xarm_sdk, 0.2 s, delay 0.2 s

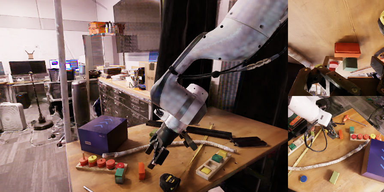R 535 93 62, 35 44 -83, -79 62 -1, 81. Camera 136 475 469, 71 -66 -25, -69 -73 -2
arm.set_servo_cartesian([535.4, 93.4, 62.1, -179.4, 34.4, -127.7])
arm.set_gripper_position(844)

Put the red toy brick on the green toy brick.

arm.set_servo_cartesian([536.6, 97.5, 62.1, -180.2, 35.0, -128.0])
arm.set_gripper_position(850)
